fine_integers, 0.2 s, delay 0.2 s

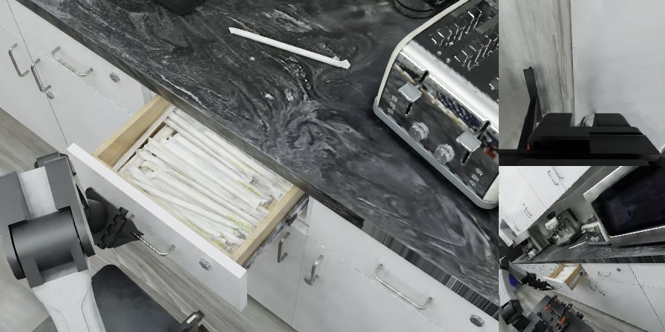R 278 282 -130, 47 -5 -88, 88 1 47, 6. Camera -14 -213 965, 42 33 -85, 62 -78 0
27772,28174,-13047,19274,19269,4389,586

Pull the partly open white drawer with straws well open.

21320,28180,-12805,19768,19705,4075,0
